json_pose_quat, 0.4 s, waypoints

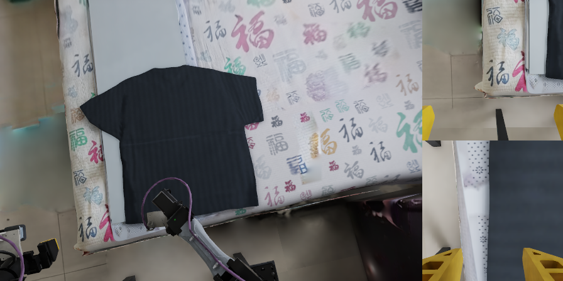R 272 -39 84, 0 32 -95, 100 -3 -1, 45. L 276 322 326, 45 -1 -89, 0 -100 1, 93. Camera 285 -187 1200, 21 -5 -98, -20 -98 1
{"right": {"position": [0.272, -0.039, 0.084], "rotation": [0.115, -0.710, -0.686, -0.111], "gripper": 0.045}, "left": {"position": [0.276, 0.322, 0.326], "rotation": [0.006, 0.973, 0.001, 0.230], "gripper": 0.093}}

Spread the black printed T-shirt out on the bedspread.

{"right": {"position": [0.271, -0.030, 0.030], "rotation": [0.116, -0.712, -0.684, -0.111]}}
